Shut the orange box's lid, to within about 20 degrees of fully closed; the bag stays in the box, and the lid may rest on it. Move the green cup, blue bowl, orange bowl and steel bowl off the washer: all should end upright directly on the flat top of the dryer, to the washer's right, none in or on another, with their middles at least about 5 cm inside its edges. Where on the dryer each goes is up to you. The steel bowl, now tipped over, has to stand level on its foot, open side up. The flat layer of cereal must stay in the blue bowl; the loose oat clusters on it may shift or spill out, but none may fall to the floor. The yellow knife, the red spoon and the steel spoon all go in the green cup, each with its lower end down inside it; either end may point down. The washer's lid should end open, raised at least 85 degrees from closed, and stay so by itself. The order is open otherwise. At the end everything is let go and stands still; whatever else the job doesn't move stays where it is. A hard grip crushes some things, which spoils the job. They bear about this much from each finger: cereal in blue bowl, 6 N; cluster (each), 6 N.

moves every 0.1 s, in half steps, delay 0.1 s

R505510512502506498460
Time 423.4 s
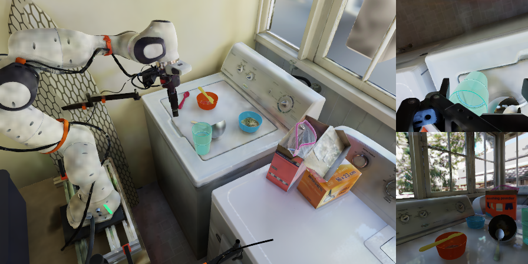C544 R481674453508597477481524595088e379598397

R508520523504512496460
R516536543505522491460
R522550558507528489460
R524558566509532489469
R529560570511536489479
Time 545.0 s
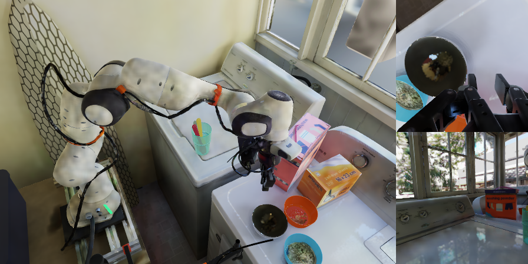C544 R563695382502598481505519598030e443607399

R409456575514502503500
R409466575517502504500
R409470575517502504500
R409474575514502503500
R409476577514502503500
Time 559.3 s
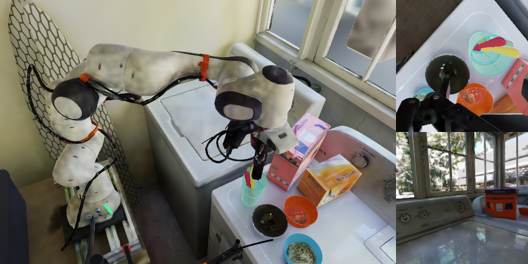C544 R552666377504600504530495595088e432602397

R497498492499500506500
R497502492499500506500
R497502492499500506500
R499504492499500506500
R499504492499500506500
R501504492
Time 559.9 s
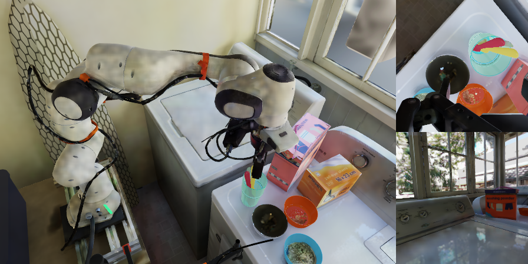C544 R552665377503600504530495595088e432602397

R503502494
R501502494
R502500496
hold
R498498496
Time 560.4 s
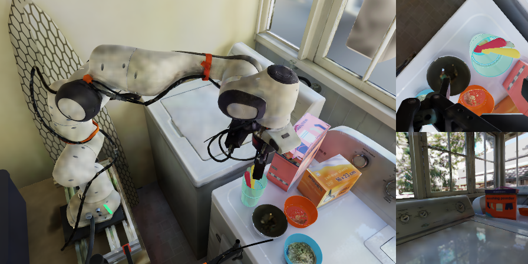C544 R552666376501600504531495595088e434602396

R498498496
R498500496
hold
hold
R498502500e496498500
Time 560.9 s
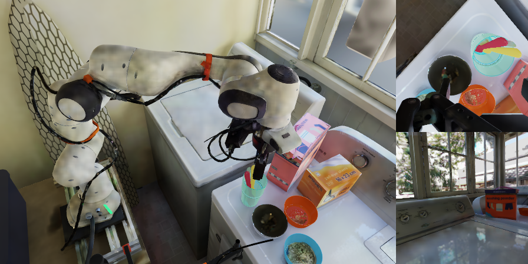C544 R552665376501600504531496595088e434603396

R498506502494498499500e494498505
R500514504488494499500e491496507
R503522508478488496500e485494513
R510530515469484495500e480490518
R512534523463478490500e472488521
R513534533458472486500e462484524
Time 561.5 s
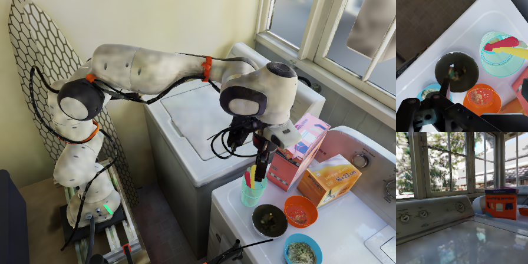C544 R554669375501599489523511597088e433602398

R514530545454464484500e452480525
R514526561452454481500e444478524
R514524581452444479500e438478522
R512524605454436476500e431476519
R507526634455426474500e429476515
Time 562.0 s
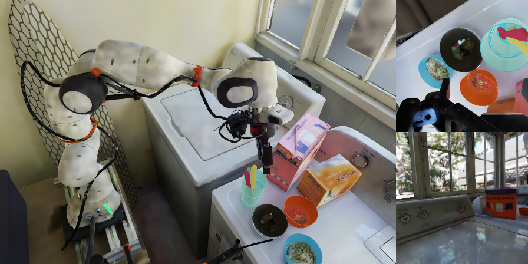C544 R560673383516591462501539592088e430601403

R498530661457418474500e425478511
R480536689461410476500e424478505
R456546713466402479500e422480502
R428556730470396485500e423482495
R395568739475394488500e423482489
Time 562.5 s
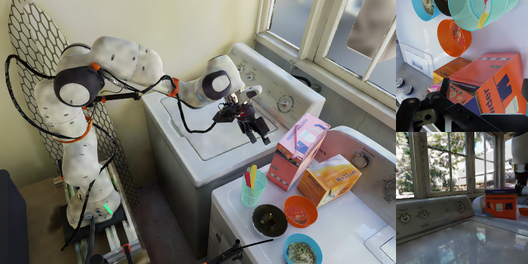C544 R564678416553572455464567565088e422598406

R361578741479392494500e424484483
R381560662490424499500e440488482
R360566648492426503500e441490476
R340572648492420505500e445490473
R303588660491408509500e445492471
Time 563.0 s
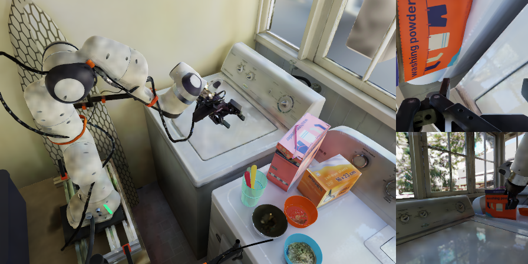C544 R546690456574565483440576525088e414597407

R338570610495434511500e455494474
R324572593495438513500e455494472
R317570582495436515500e457496470
R297576578496430517500e459496470
R295576560494436519500e461496470
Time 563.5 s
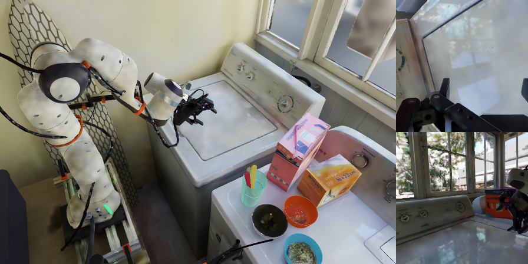C544 R517705480572569513433573488088e408596405

R315564538496446517500e465498469
R349546521497458514500e469498471
R390528509501470512500e473498474
R428514501503484510500e480498478
R453504496505492508500
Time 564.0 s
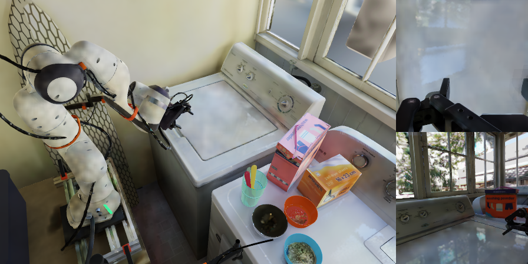C544 R491715487560574529435567463088e405595403

R464502498505494508500
R468500497505496508500
R468500497505496508500
R468500497505496508500
R474500497505498506500
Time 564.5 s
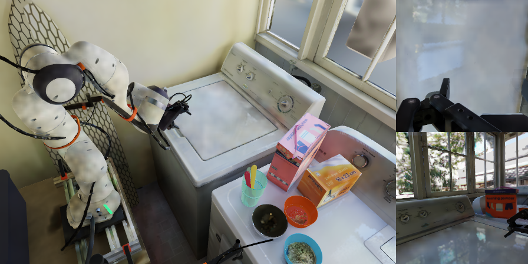C544 R489716488559575530435566463088e404595402

R483498496
R492498497
hold
hold
hold
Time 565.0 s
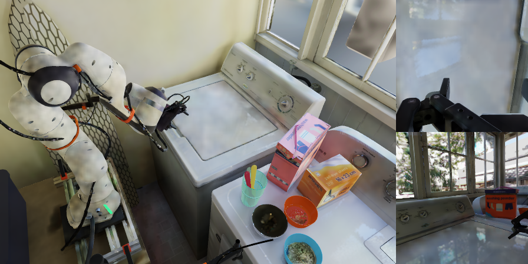C544 R486715487557575532434566463088e403595400

R502502502
R502502502
R502502502
R502502502
R502502502
R502502502
R502502502
R504510504
R507518505
R511528507
R515534511
R521534514
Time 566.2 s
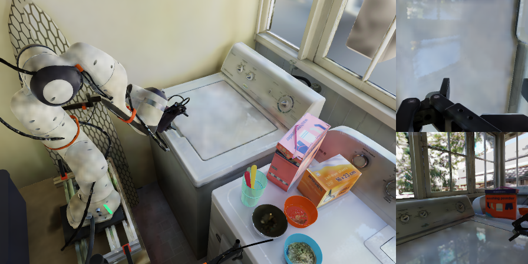C544 R486717487557576532434565464088e404595402

R524530516
R526528516
R526526516
R523526514
R500500500500500500500
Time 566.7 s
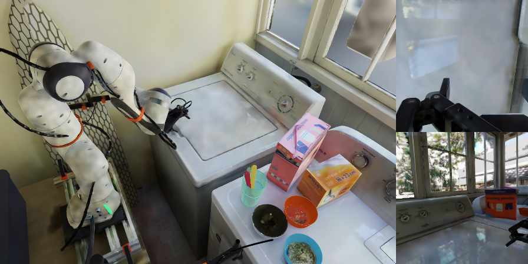C544 R488722488556576532433565464088e409596406

hold
hold
hold
hold
hold
hold
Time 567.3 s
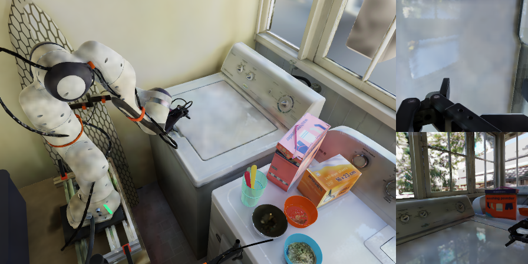C544 R488722488556576532433565464088e409596406

hold
hold
hold
hold
R500496498
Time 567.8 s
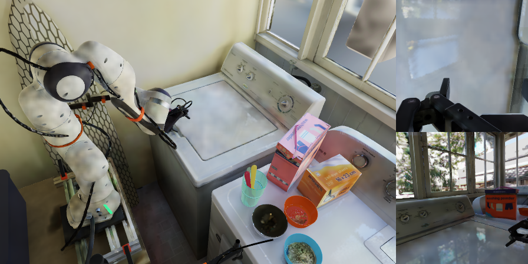C544 R488722488556576532433565464088e409596406

R500494498
R500486498500500498500
R500478498498500496500
R500480496
R502486496
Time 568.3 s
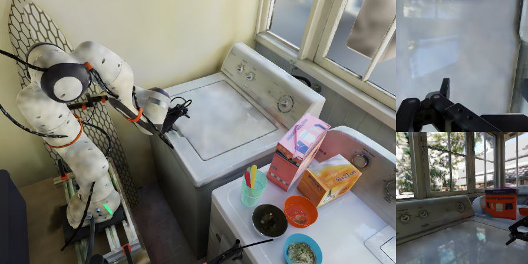C544 R487720488556576532433565464088e408596405

R501494494
R503498494
R506502495
R506502495
R506502497
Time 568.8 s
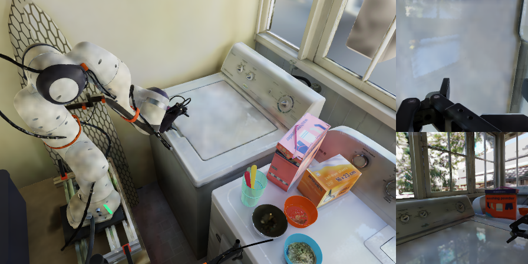C544 R487718488557576532434565463088e406596403

R504502500
hold
hold
R506506503
R508512503
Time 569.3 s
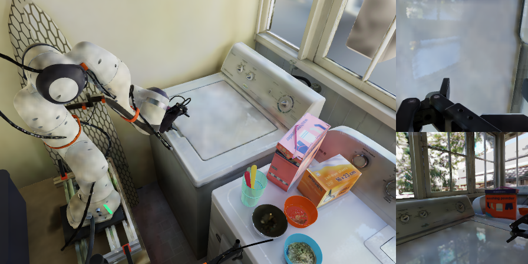C544 R487718487557576532434566463088e406596403

R511520507
R513526509
R515528513
R518528518
R520528522
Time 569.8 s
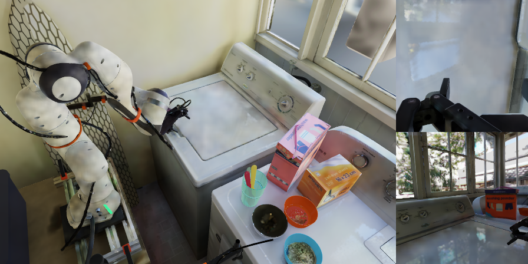C544 R488721486558576530434565463088e408596405

R520530524
R520532524
R518534522
R514530519
R514526519
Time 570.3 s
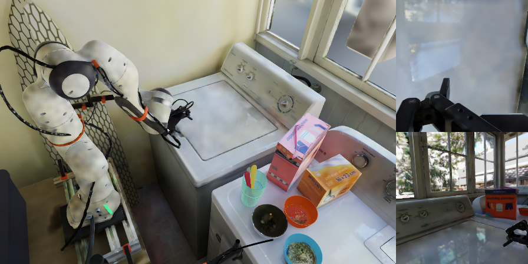C544 R491724488558575531434566464088e412596409

R514522519
R512518517
R514516517
R516516519
R514514517
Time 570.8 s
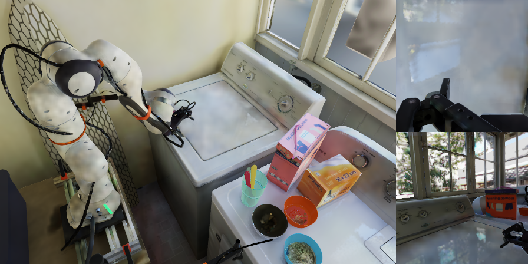C544 R493725490558575530434566464088e414597411

R511514513
R511514513
R511514513
R511514513
R511514513
R511514513
R511514513
R511514513
R511514513
R511514513
R511514513
R511514513
R513510515
R516504517
R520496518502498498500
R522488520504498498500
R520476518505496493500
R518464518507496489500
R518432516514498479500
R518402516519498470500
R515362515526498459500
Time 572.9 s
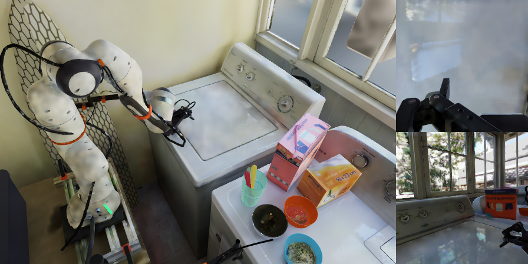C544 R493725490560574531436568463088e413597410

R513324515532498453500
R513338515528498459500
R518316518528498457500
R520348518523498466500
R522330522524496461500
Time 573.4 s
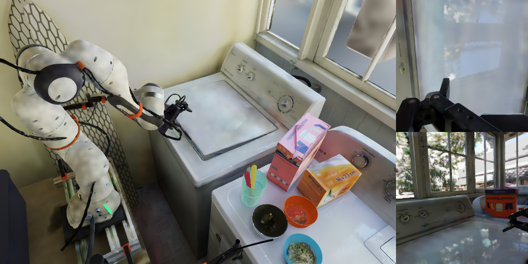C544 R492711489571560537448580470088e403595401

R522358522521496468500
R535334529519496470500
R533356527516496474500
R543330534516496474500
R543350532514498479500
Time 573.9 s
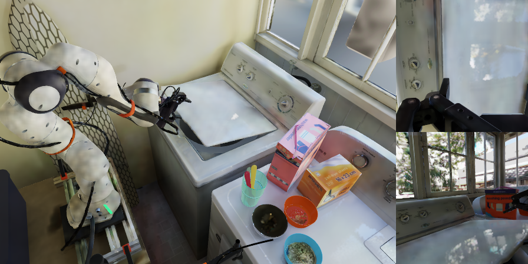C544 R493697490576551541456586475088e395596393

R556326541516498476500
R554350539514498479500
R550372535512498481500
R560352542512498481500
R556368541510500483500
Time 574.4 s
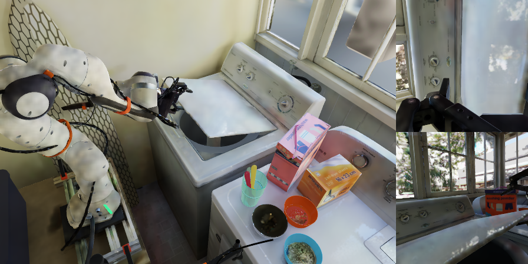C544 R496684491578545543461589477088e391597389

R577340553510500483500
R571360549510500483500
R565382546509498485500
R575370553507498487500
R596356561507500489500
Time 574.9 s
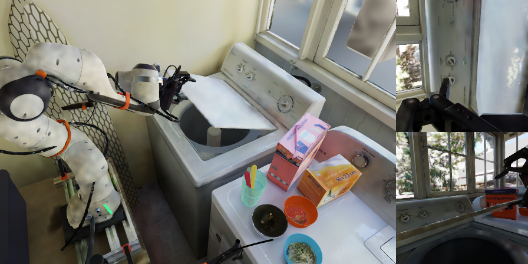C544 R500671494580541544464591479088e389597388

R590372558505500491500
R605364564505500491500
R586402556503498494500
R602398560504498496500
R619394563
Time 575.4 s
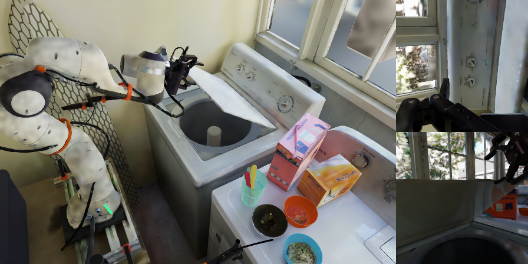C544 R509654499581538544467592481088e390597392

R604416556
R620414561
R633414563502498496500
R614436553
R628438558
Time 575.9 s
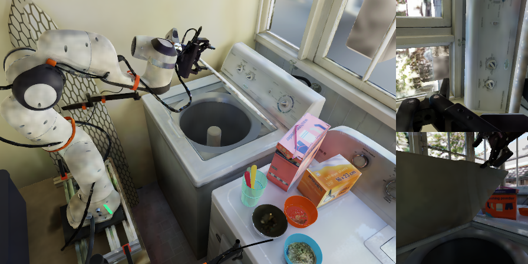C544 R522638505581537545468593482088e397596398

R640438559502498496500
R646444560
R648452558
R644462554
R618482541
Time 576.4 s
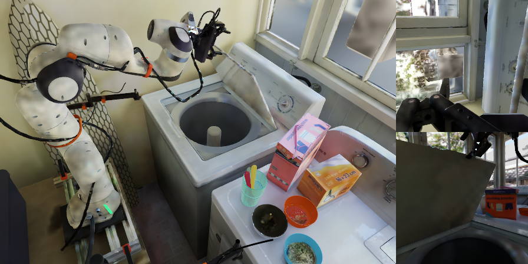C544 R538625513582535546468594484088e408596405

R613484543497500494500
R500500500500500500500
R500500500
R494504497
R496502498
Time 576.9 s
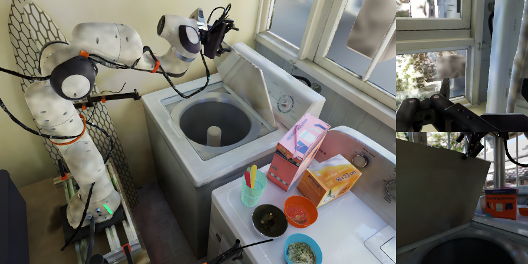C544 R544624515581536546468593483088e413597409

hold
hold
hold
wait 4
R511498505
R519498508
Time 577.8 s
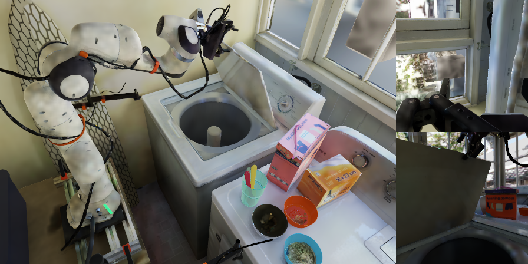C544 R544625515581536545468593484088e413597409

R540496516500500496500
R559496524497500494500
R584486538499500494500
R603480548
R616476555
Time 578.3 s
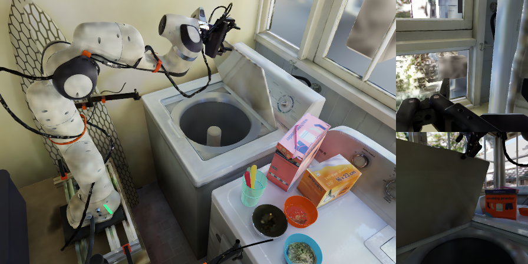C544 R547623517582535546469594484088e416597411

R599486545
R601490546498500496500
R603492550
R610492556498500496500
R593498545
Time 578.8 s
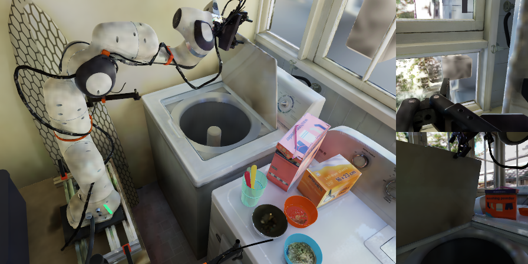C544 R560618523582533546470594485088e426601418

R597500547
R599502551
R602502552498498498500
R608504558
R614506561500498496500
